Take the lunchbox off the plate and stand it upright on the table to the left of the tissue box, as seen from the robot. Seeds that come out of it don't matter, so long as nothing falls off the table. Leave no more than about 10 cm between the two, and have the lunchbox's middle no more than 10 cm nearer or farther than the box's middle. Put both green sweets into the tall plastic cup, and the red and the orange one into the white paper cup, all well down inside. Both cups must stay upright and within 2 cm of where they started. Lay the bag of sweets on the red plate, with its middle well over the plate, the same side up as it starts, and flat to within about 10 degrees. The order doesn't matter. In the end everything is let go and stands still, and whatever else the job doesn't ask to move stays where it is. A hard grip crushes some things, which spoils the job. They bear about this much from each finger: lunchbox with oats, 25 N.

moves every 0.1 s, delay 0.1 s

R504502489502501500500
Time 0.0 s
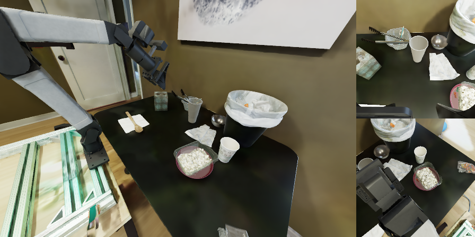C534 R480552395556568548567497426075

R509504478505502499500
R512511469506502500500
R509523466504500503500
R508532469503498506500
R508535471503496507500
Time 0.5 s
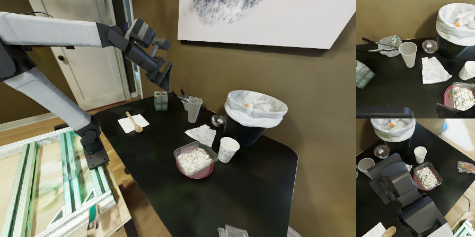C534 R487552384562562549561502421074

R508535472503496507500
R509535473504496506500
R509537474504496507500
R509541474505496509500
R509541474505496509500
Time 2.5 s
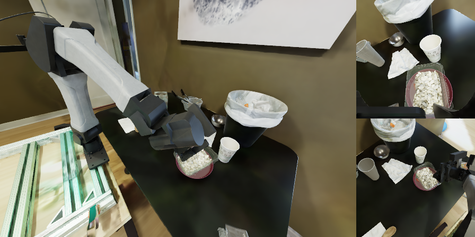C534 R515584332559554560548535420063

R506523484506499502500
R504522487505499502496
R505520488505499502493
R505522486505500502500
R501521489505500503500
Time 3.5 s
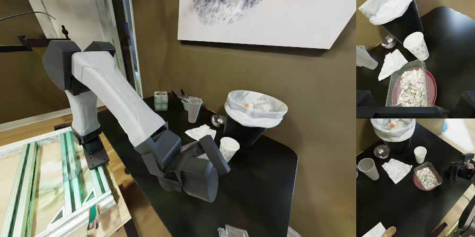C534 R521595320560550563545543422048

R500516494503499502500
R500517494503500502500
R498515496503500502500
R497514498503500503500
R498512498502500502500
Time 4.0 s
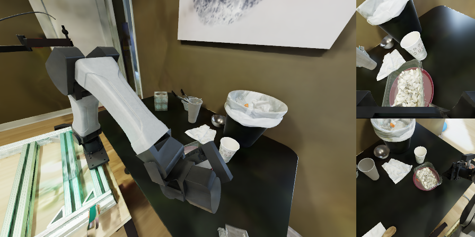C534 R522597318560549563545545423048

R498511499502499502500
R497511500502499502500
R496512500502500502500
R496510500502500502500
R496507500
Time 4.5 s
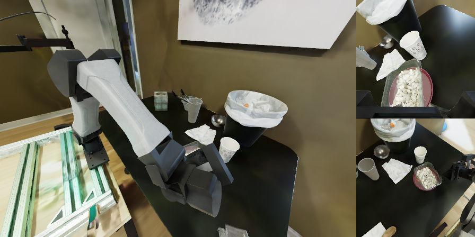C534 R522598318559549564545546423048

R497505501
R498503502
R498502502
R498502502
R498502502
R498502502
R498502502
R498502501
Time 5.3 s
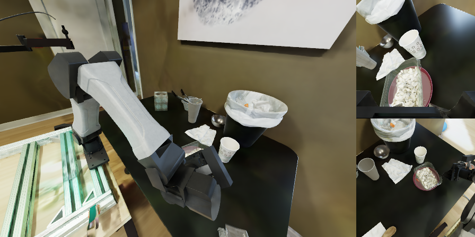C534 R522599318559549564545547424048

hold
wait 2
R502512505
R504523509
R505534514501499502500
R505538519502499504500
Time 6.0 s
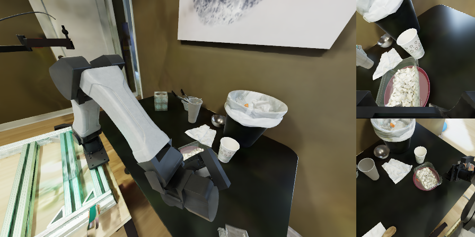C534 R523605318560548564546545423048

R504526516502499503500
R507518515501500503493
R511513512500501502493
R510509510
R508511512500501503496
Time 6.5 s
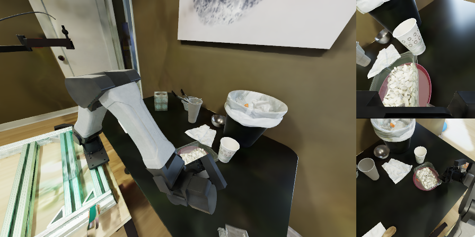C534 R525613323558547566547546425040

R510510510500502503495
R510510510500502503500
R507508508500502503500
R507506506500502503494
R508505505499502502494
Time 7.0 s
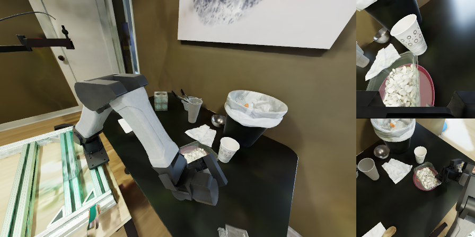C534 R528617327558548566547547425035

R508506506
R509506507
R509505507
R509505506
R507503503
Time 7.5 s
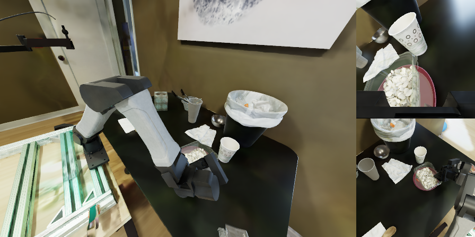C534 R530619330558548566547547425031

R506501501
R507500500
R507499500
R507499499
R506499499
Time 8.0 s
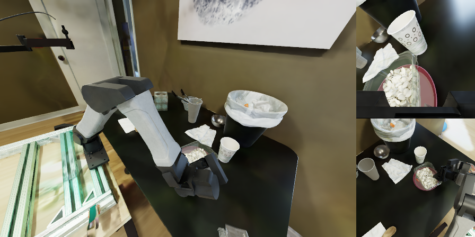C534 R530620330557549566545548425031

R506499499
R506498499
R505497499
R504497499
R503498499
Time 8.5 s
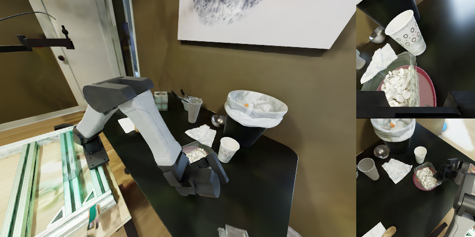C534 R531620330558550565545547424031

R501499499
R500499500
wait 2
R500499500500500500495
R500499500500500500495
R500499500500500500489
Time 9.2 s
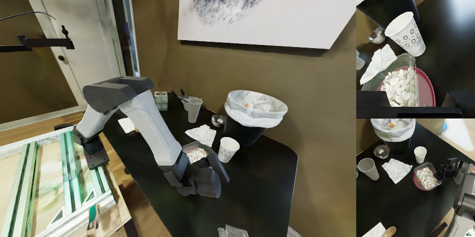C534 R531619330558549565545547424026

R500499500500500500489
R500499500500500500489
R500499499500500500494
R499481498500500498495
R499463497499500497495
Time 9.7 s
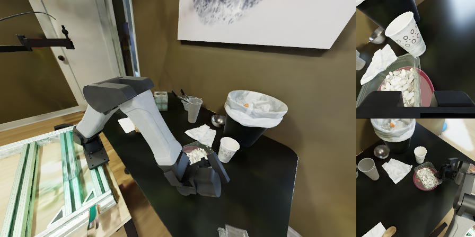C534 R531619330558549565545547424009

R495448497499500496495
R496436496498499494495
R489440507498498493505
R481451517499498493500
R475465523500499495500
